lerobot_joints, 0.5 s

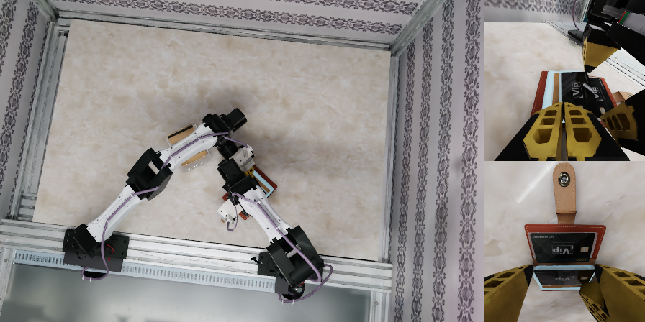R joints 40 91 51 -48 1 -104, 198 -142 34, 4 -1 -100, 59 81 2, 84. L joints -40 156 128 -65 66 81, 264 -144 28, -63 -65 -42, -77 61 19, 0. Camera 55 -150 1451, 18 2 -98, 11 -99 0
{"right_j1.pos": 39.5, "right_j2.pos": 90.7, "right_j3.pos": 50.8, "right_j4.pos": -48.1, "right_j5.pos": 1.3, "right_j6.pos": -103.6, "right_grip.pos": 90, "left_j1.pos": -40.0, "left_j2.pos": 155.6, "left_j3.pos": 128.4, "left_j4.pos": -64.8, "left_j5.pos": 65.9, "left_j6.pos": 80.6, "left_grip.pos": 0}

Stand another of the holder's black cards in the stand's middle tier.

{"right_j1.pos": 40.8, "right_j2.pos": 89.3, "right_j3.pos": 50.9, "right_j4.pos": -49.9, "right_j5.pos": -1.2, "right_j6.pos": -104.0, "right_grip.pos": 86, "left_j1.pos": -40.2, "left_j2.pos": 155.6, "left_j3.pos": 126.2, "left_j4.pos": -63.1, "left_j5.pos": 61.9, "left_j6.pos": 80.7, "left_grip.pos": 0}
